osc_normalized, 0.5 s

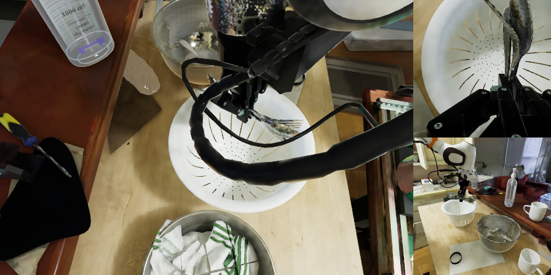R 457 60 210, -16 13 -98, 53 85 3, 9. Camera 465 303 579, 11 -44 -89, -97 -24 0

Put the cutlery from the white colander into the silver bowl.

[0.379, -0.790, -0.041, 0.001, -0.007, -0.300, 1.00]
